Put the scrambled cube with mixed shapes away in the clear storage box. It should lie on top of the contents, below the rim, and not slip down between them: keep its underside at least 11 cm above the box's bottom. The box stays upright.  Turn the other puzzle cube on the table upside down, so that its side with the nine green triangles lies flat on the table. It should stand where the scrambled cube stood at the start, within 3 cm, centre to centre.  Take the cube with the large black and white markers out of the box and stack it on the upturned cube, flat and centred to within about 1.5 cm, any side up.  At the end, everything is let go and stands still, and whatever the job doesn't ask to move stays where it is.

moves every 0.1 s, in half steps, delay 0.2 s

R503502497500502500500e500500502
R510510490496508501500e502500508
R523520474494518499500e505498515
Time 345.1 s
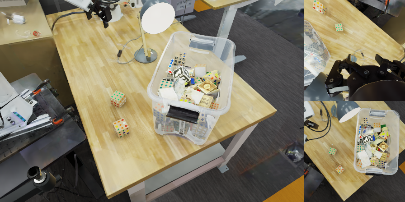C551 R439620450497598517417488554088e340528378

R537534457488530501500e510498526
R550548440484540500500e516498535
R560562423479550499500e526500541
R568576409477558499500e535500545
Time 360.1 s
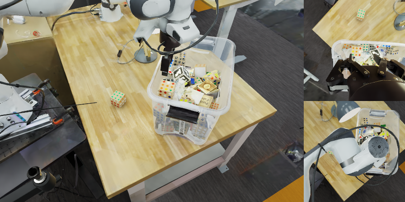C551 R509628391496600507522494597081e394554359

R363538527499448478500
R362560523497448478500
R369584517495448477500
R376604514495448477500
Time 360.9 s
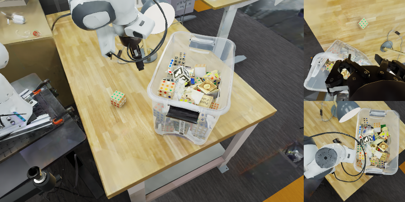C551 R482635403514597520468486594085e364537356

R415638532507444476500
R417636533509444475500
R418636537511442475500
R419634541511442475500
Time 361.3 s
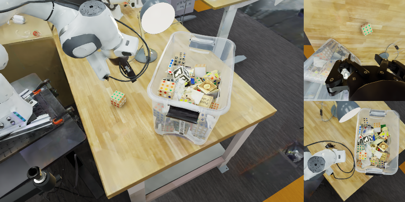C551 R471655406520595525444490583085e363540350

R423624540511446477500
R429614539511450477500
R440592534510458479500
R449574530508464482500
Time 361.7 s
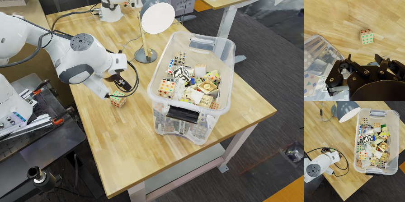C551 R462675410523591536424494564085e370546343

R462550523505472487500
R471530519504478489500
R480512513500486492500
R487500507500492492500
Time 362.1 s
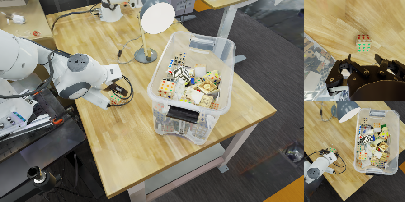C551 R455687413522587543414497551085e378553340

R491494504499494494500
R491492504499496494500
R490492502499496494500
R490492502499496494500
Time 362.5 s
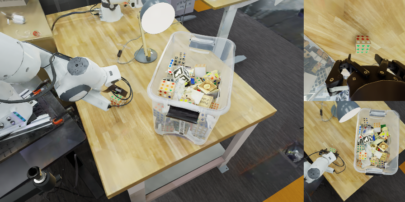C551 R455689414522587544412498548085e380555339

R490494500
R489496498
R491496496
R492496494
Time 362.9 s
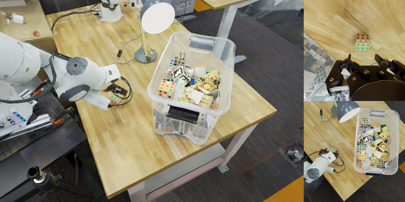C551 R454688415523586545412499547085e380555339

R496498493
R499498494
hold
hold
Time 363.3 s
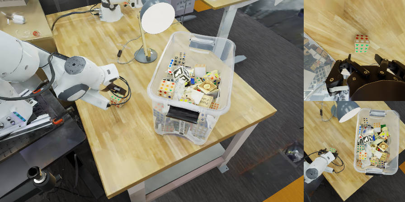C551 R453688415523586544411500546085e380554340

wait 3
R500508502
R501518504
R501544504
R502568508
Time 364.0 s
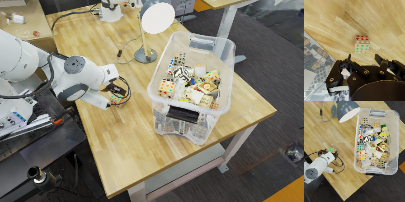C551 R453688414524587544411501547085e380553341

R505582511
R509588514
R514576515502500502500
R512564516
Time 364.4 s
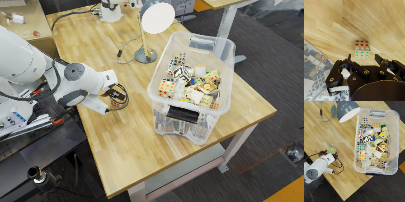C551 R452696413524587543412501548085e386555345

R511546514
R509534510
R508524508
R506520507
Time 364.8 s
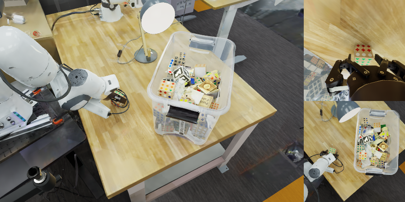C551 R453702414525587544412501547085e393559348

R504520509501500504460
R502520510501500504460
R502520510501500504460
R502516508500500502460
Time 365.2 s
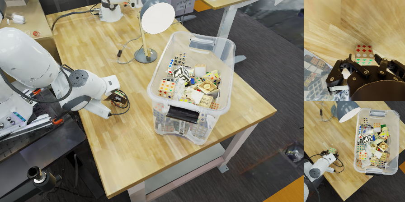C551 R453703414525586544412501548077e394560348

R501500504498498502460
R500488498494496501460
R497468497486494503460
R496450493479492505460
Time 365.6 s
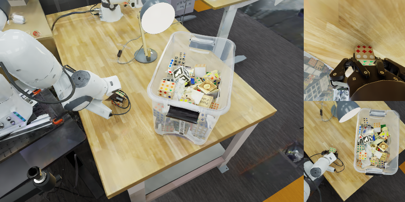C551 R454704415524586544412500548056e395561349

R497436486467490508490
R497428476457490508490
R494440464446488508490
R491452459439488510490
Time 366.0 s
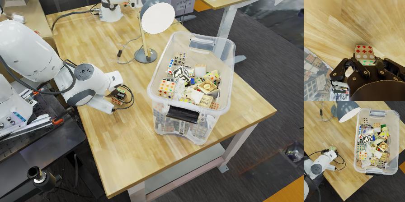C551 R455701417520590539410501543056e393557352

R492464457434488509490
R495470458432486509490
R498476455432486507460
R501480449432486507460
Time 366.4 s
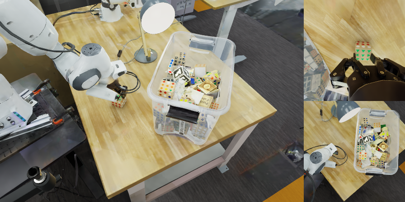C551 R454697414512598517406506534055e388547364

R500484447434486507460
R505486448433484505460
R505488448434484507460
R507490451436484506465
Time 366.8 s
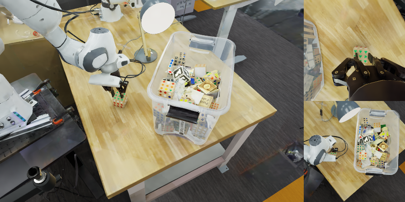C551 R454695411507599487403510522038e387544377

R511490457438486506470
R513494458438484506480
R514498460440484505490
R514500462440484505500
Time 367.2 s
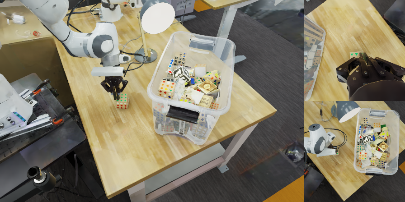C551 R453693406505590457401510509006e389545385

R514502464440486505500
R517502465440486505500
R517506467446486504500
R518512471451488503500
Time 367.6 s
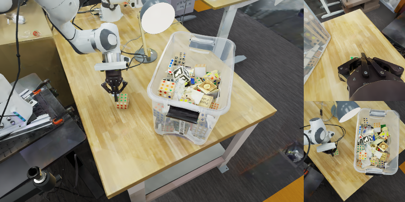C551 R453693402506574433400506497001e396551392

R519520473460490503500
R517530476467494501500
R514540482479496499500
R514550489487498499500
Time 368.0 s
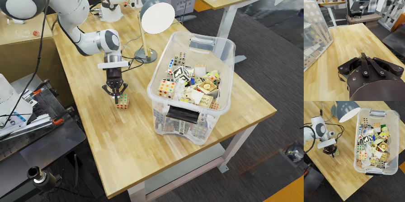C551 R454694399509556418401500489001e402559399

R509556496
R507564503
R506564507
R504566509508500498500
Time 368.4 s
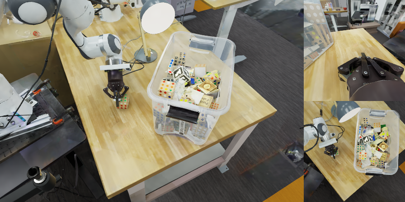C551 R455695396510548413401498487001e405564402

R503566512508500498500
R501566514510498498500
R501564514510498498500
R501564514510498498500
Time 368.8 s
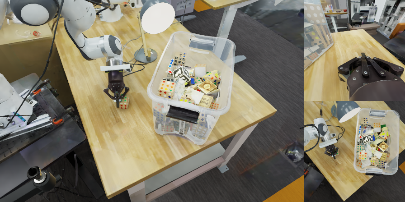C551 R456696395510546412401498488001e406565403

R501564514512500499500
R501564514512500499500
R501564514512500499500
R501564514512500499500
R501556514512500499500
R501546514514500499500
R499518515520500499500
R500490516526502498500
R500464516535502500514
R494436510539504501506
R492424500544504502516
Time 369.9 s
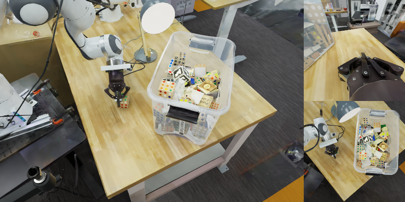C551 R457696397511550414401500488002e405564402

R490422494546504502508
R488440491551502501528
R486460491553502500519
R482476492555504500536
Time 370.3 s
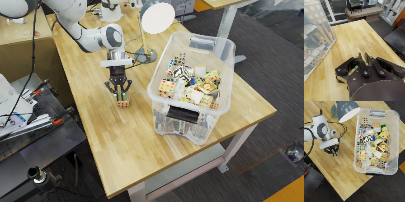C551 R458690402508568427400502491019e398554394

R480484494556504502529
R481486496556504502537
R483486498556504502528
R484486500555504500530
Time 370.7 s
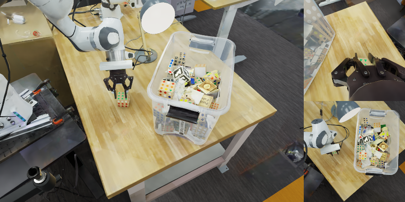C551 R459688404506587451400503495049e390546385

R484488500555504500521
R482488500555504500517
R482490502553504500508
R484492502553504500505
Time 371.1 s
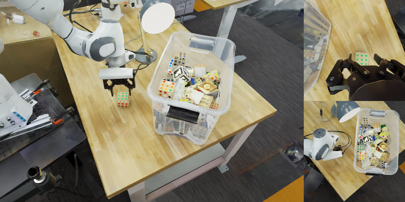C551 R460688407503598480400503499082e385542377

R484492504553504498500
R487496507555504500500
R488502511557504499500
R491504516557504499500
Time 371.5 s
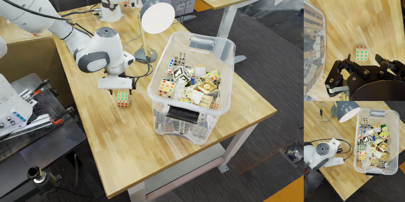C551 R460687408503600508400503504088e382542368

R494504520557504499500
R497502521551504499500
R499498523545502498500
R501494520534502496500
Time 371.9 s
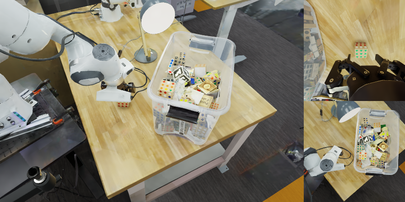C551 R459688409503595532400500507088e381548352

R502490518526500496500
R503486514516500496500
R504484507507498496500
R505484503
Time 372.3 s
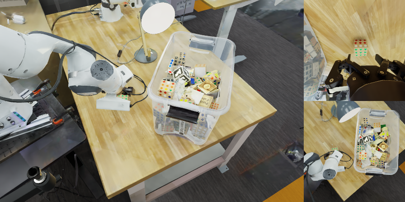C551 R459690411503588548400498509088e381556339

R504484499
R501486496
R499490494
R496494493
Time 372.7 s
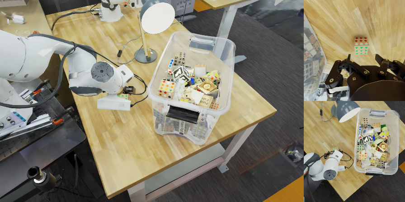C551 R459689413503587550400499509088e381558337

R494498493
R491500496
R491502498
R491502498
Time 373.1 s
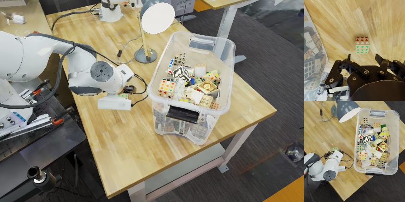C551 R460688412505586550400500509088e380557336

R495500497
R497500497
R499500496
hold
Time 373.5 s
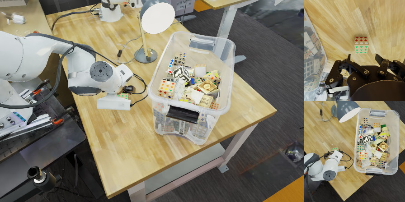C551 R459688412504586550400500508088e380557336

hold
hold
hold
hold
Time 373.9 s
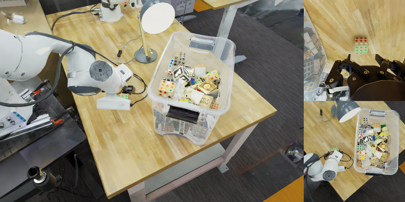C551 R459688411504587549400500508088e380557337

R500510502
R501518504
R502546508500496502500
R503570512502492500500
R510588516502490500500
R517594521503490497500
R521582522505492497500
